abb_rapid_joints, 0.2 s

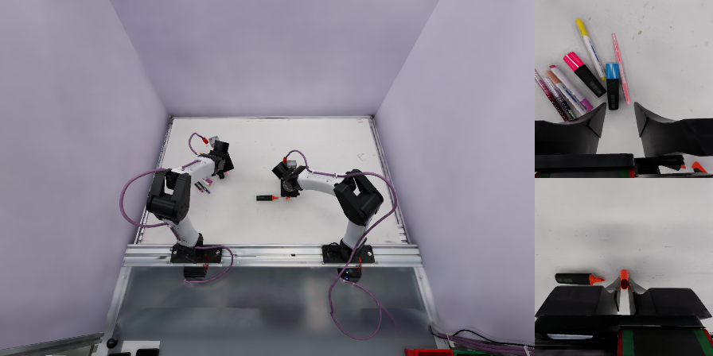R joints 44 103 61 -31 14 42, 260 -72 26, 35 3 -93, 1 -100 -3, 15. L joints -16 99 58 -16 -19 -33, 384 233 53, 57 18 -80, 37 -93 5, 54. Camera -170 9 975, 48 1 -88, 0 -100 -1
T_ROB_R: MoveAbsJ [44.1,103.2,61.1,-30.7,13.5,42.1], vmax, fine, tool0;
T_ROB_R: g_MoveTo 14.7;
T_ROB_L: MoveAbsJ [-15.8,99.3,57.9,-16.5,-19.3,-33.2], vmax, fine, tool0;
T_ROB_L: g_MoveTo 54.5;

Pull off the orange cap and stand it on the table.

T_ROB_R: MoveAbsJ [43.9,103.7,59.9,-31.8,13.5,41.9], vmax, fine, tool0;
T_ROB_R: g_MoveTo 0.0;
T_ROB_L: MoveAbsJ [-15.1,98.1,56.3,-14.0,-20.7,-33.4], vmax, fine, tool0;
T_ROB_L: g_MoveTo 54.6;
